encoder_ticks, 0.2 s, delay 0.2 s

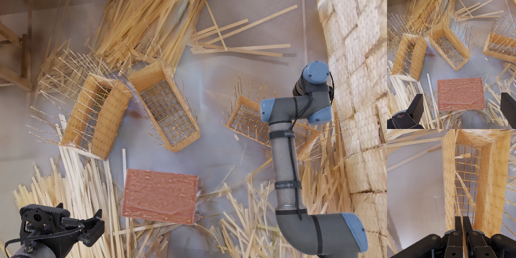R joints -79 -147 -34 -92 91 118, 845 -232 135, -5 1 -100, -95 30 5, 4. L joints 71 -103 47 -61 -81 -16, 368 328 728, 48 0 -88, -2 -100 -1, 88. Camera 438 2 1512, 18 12 -98, 13 -99 -10
1153,380,1658,1005,3083,3389,4,2858,876,2582,1352,1128,1862,88

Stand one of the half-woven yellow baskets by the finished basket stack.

1153,380,1660,1003,3082,3368,0,2858,876,2582,1352,1128,1862,88
